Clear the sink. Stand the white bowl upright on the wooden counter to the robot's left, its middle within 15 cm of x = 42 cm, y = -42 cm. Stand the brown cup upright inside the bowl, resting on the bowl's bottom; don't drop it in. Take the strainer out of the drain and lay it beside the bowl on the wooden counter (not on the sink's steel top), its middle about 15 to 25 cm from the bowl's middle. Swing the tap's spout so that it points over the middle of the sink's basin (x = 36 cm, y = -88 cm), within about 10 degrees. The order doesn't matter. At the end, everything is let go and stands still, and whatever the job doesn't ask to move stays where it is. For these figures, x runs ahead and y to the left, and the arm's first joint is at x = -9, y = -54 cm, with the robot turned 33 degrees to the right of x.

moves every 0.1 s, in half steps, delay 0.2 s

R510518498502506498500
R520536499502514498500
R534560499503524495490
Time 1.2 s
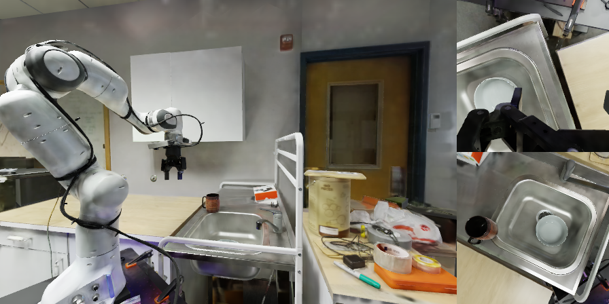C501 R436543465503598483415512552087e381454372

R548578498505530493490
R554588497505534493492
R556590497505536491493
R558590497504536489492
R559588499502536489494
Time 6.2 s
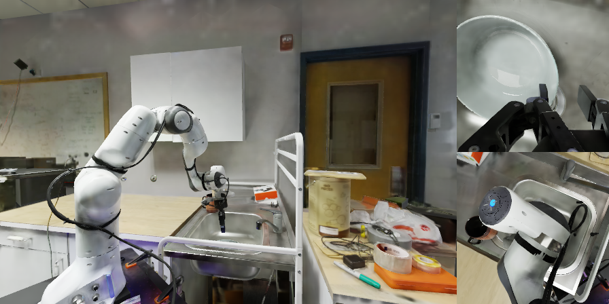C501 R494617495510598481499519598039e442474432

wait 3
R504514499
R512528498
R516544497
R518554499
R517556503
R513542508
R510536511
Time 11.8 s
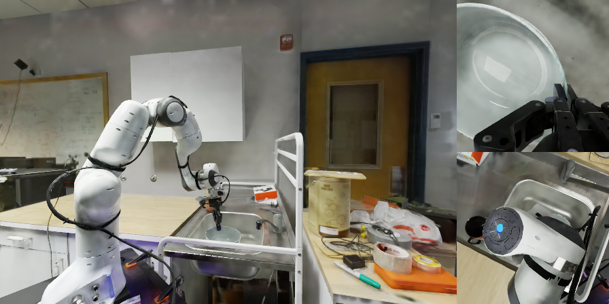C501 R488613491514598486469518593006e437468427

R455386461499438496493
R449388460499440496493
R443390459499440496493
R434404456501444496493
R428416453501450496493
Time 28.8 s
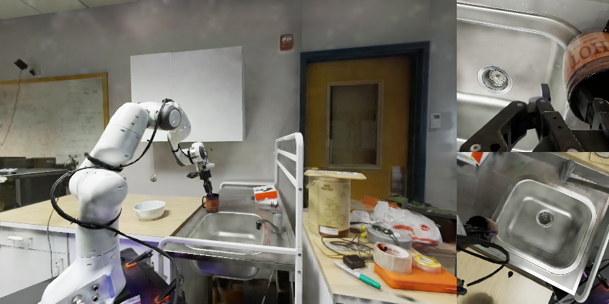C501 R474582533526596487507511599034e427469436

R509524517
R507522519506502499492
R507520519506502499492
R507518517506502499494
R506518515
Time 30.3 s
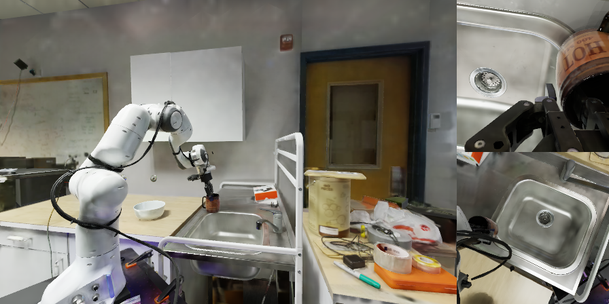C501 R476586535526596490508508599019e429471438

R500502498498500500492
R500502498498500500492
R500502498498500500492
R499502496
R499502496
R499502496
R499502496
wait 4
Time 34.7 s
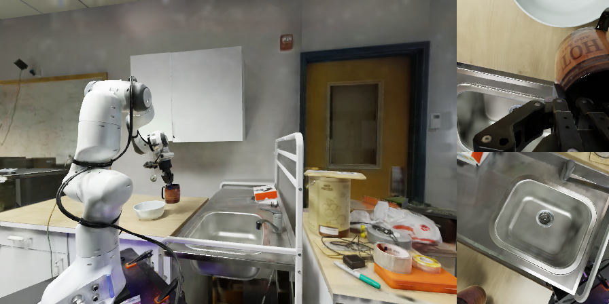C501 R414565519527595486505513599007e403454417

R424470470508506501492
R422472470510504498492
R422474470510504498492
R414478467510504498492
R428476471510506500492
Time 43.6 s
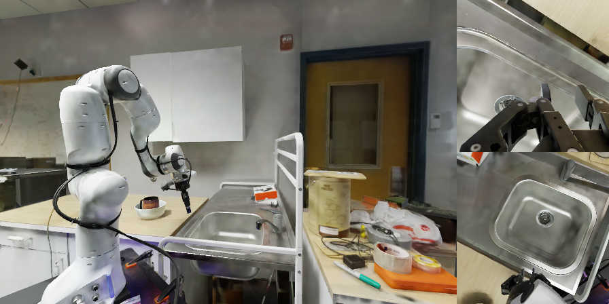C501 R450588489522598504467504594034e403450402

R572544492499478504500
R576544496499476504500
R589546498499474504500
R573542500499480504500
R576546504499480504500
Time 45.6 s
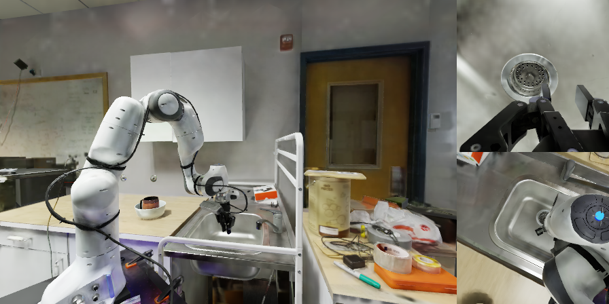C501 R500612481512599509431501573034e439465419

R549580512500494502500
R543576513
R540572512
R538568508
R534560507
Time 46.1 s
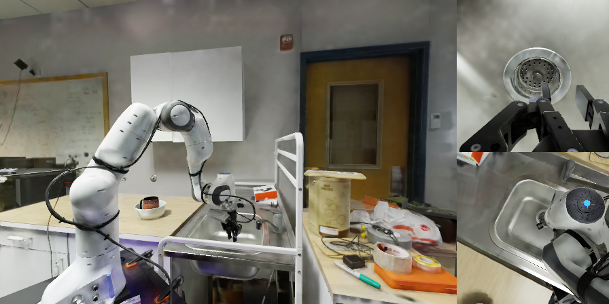C501 R507623482511599510430500571034e448473423

R527552506
R525546504
R523542504
R521540503
R521540503
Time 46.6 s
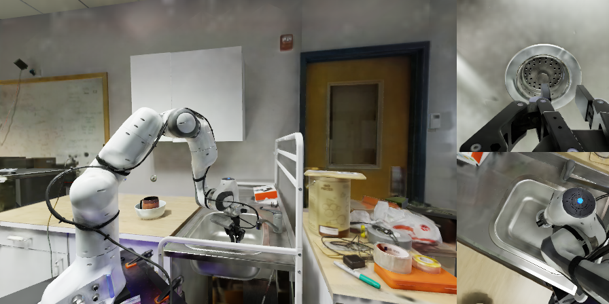C501 R511629483510599510430500571034e452478425

R520542501
R518538501
R514534500
R512528500
R510524500
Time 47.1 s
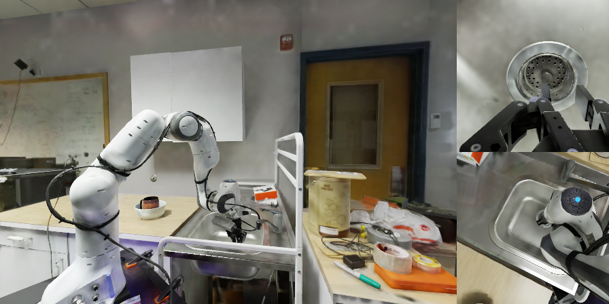C501 R513632483510599510430500571034e454481426

R510522498
R508522499
R508522499
R506516499
R504510501
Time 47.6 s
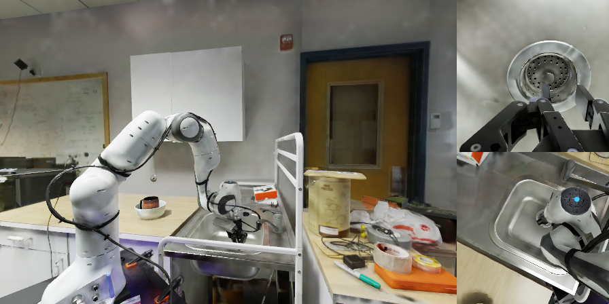C501 R514633483510599510429500570034e455482426

hold
hold
R500494500
R498494498
R497496496
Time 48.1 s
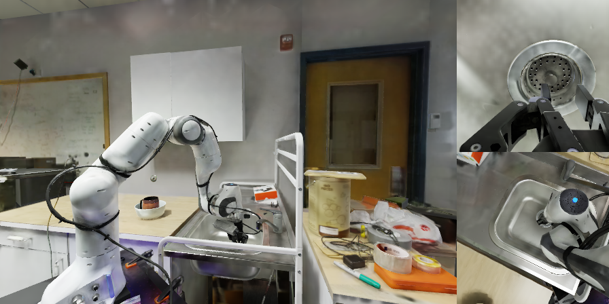C501 R514636483510599510428500570034e456484427

R497496496
R497496496
R495496497
R495496497
R495496497
R495496497
R495496497
R495496497
R495496497
R496496499
R498496498
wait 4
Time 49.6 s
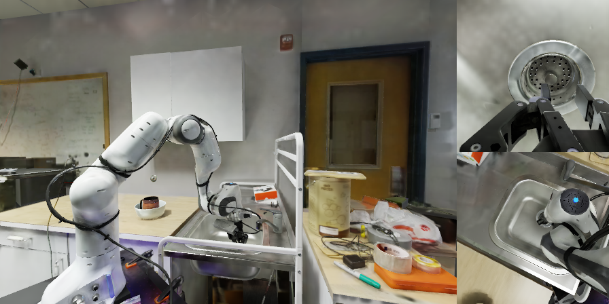C501 R514635483511599510428500570034e456484427

hold
R504514501
R508528501
R512544502
R515556506
R520562509
R523552515
R523548519
R521544519
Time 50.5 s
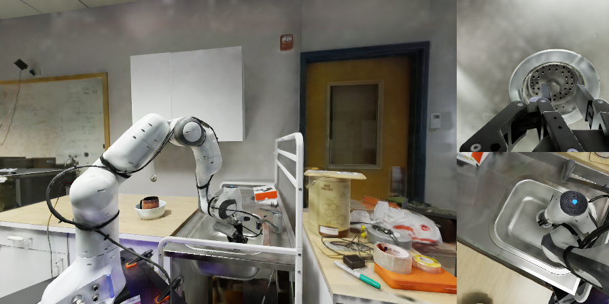C501 R514639482509599509429500570034e457486428

R521542519
R521542519
R519538517
R519538517
R519536517
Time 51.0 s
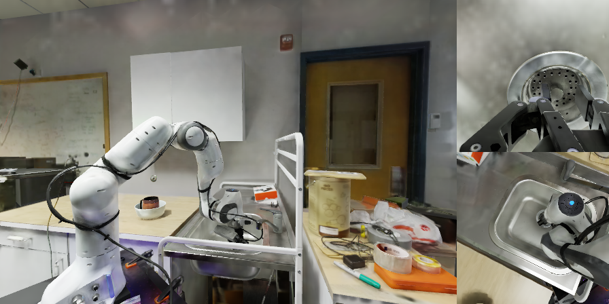C501 R515643482509599509429500570034e459490429

R519534517
R517530518
R517526516502498498492
R517524516502498498492
R515522516502498498494
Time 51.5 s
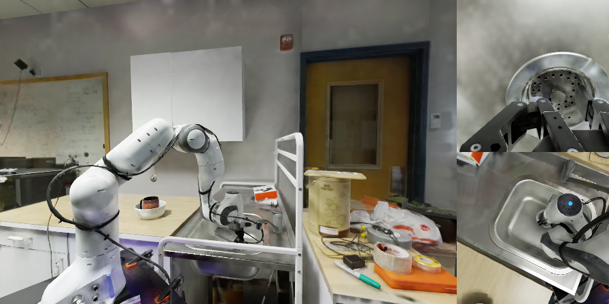C501 R515646482509599510429500570033e460492429

R514522514
R512520512
R509516509
R505508505
R504502501
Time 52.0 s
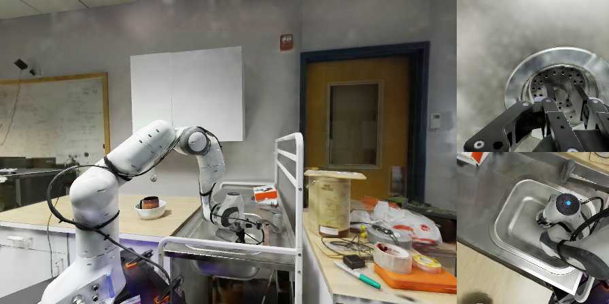C501 R516648484509599510429499570025e461494430

hold
R500494498
R497494496500500500474
R497494496500500500474
R495496497500500500476
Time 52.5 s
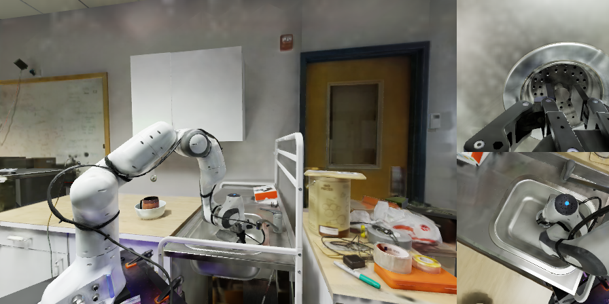C501 R517649485510599510428500570024e462496431

R495496497500500500483
R495496497500500500483
R495496497500500500483
R495496497
R495496497
R495496497
R495496497
R495496497
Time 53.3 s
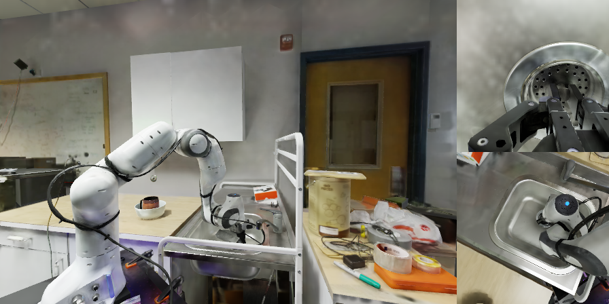C501 R517649485510599511428500570017e462496431

R498496498
R500496500
R500496500
hold
hold
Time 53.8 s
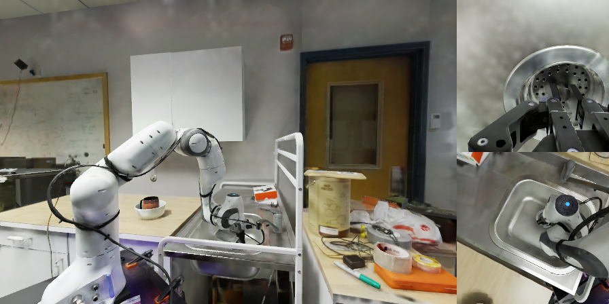C501 R517649484510599511428500570017e461495431

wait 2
R500478502
R500456502
R484414499
R465382494
R435360486
R412348482497502505490
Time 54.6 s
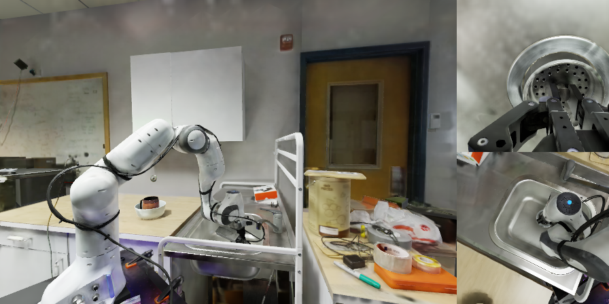C501 R518643485512599512428500569017e459490429

R399346476497504507490
R417388475497506507490
R417390473497506507490
R413388474497506505490
R405376477497506505490
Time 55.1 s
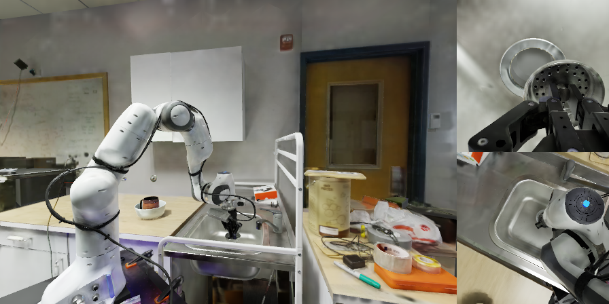C501 R506619484512599512427501568017e445471422

R385374480497504505490
R371378480497504505490
R372406482496504503490
R378434483498506502490
R387456488498506502490
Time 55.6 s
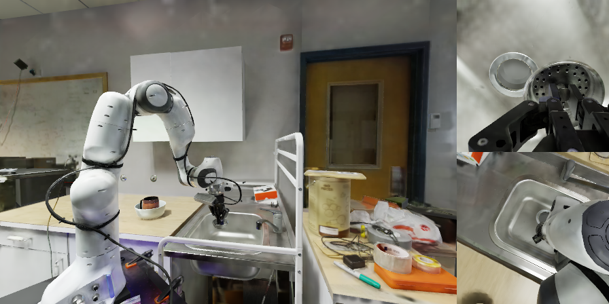C501 R489600483511599512427500568017e427457413

R418472491498506502490
R420480497498506502490
R419484503498506502490
R408486507498506502490
R422486508
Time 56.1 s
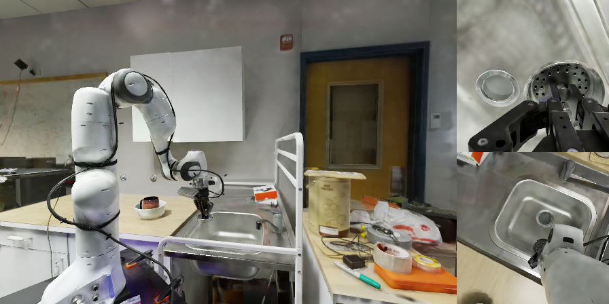C501 R470594481511599511427500568017e412452406

R421484511
R419482513
R409484515
R425484514
R421486515
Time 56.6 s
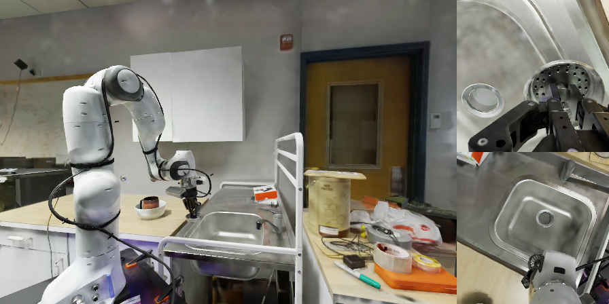C501 R455593482510599511427500569017e405450403

R420486517
R410486521
R424486518
R422486519
R418488519
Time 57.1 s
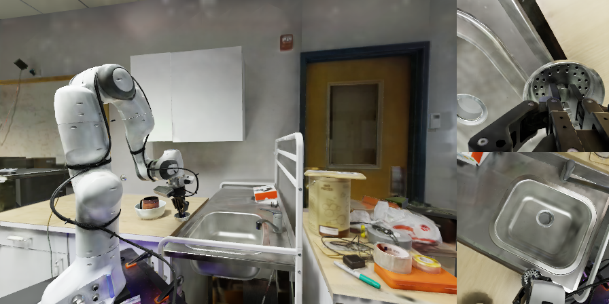C501 R440593484511599511427500569017e398450401

R408488523
R422490521
R432504517
R446516515
R452524516
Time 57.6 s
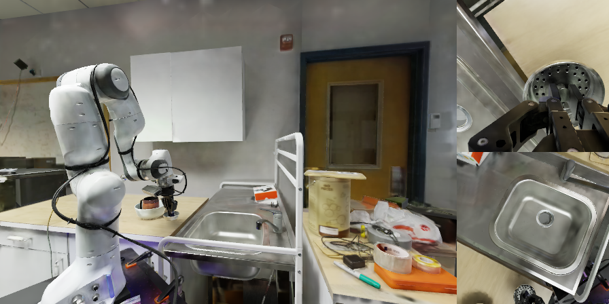C501 R425593487511599512427500569017e394450399

R462524518
R477528522
R490530524
R494532525
R494530525
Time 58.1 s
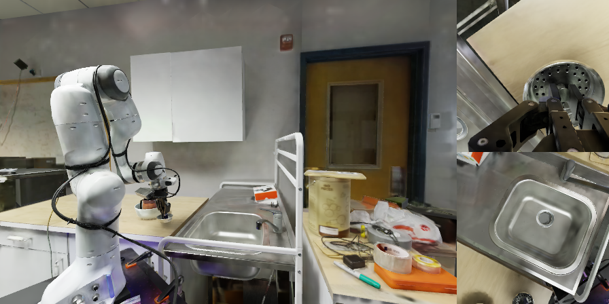C501 R418596486512599510428502569017e393450401

R492528526
R490520528503502506490
R490518528503502506490
R493516530
R493514532
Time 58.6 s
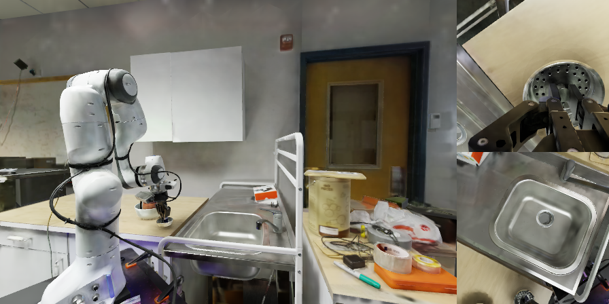C501 R418601485512599509428502569017e397451405

R493510532
R493506534
R494502535
R494500535
R494498535
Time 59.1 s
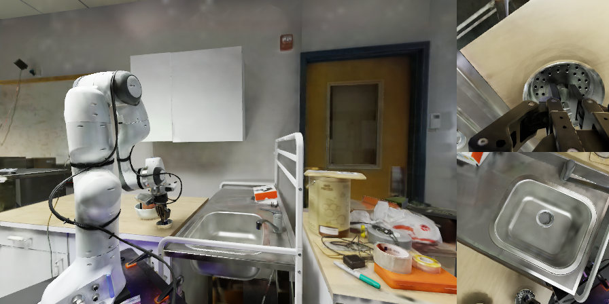C501 R418603484512599509428502570017e400451407

R494498535
R495500531
R495502521
R498504511
hold
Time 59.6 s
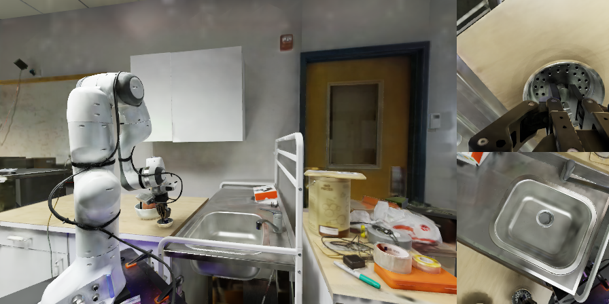C501 R418603488511599510429500570017e401451409

hold
R499498496
R499498494
R499498494
R501498494
R501498494
R501498494500500498517
R501498494500500498517
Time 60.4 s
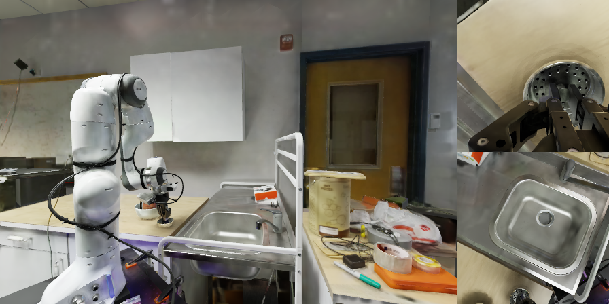C501 R417603490509599511429499570017e403452410

R501498494500500498517
R501498496500500498510
R502496498
R502496500
R502496500
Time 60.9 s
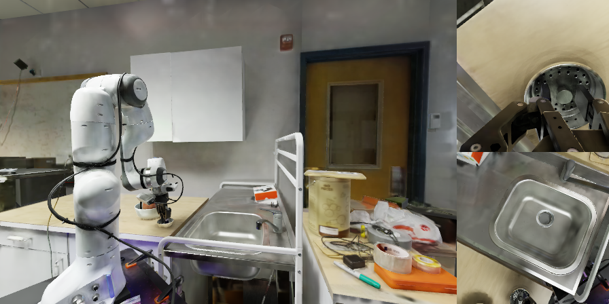C501 R417603489509599510429500570034e403452410

hold
hold
hold
hold
hold
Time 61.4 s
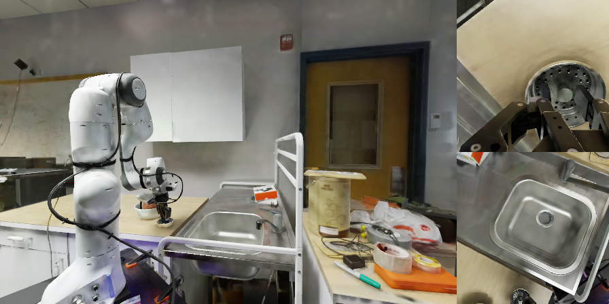C501 R417603489510599511429500570034e402451409

R500480500
R500460500
R518428489
R541402475499494496500
R565412461501492496507
R579430453501492496507
